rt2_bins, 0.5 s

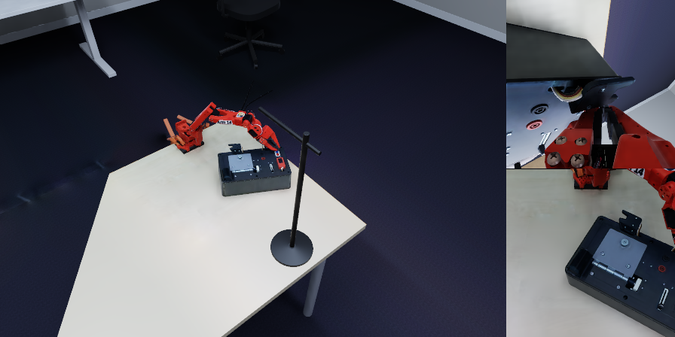R 306 193 94, 58 40 -71, -3 88 47, 0. Camera 1100 -510 1074, -56 42 -71, 61 80 0

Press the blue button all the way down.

0 127 126 121 129 127 128 255
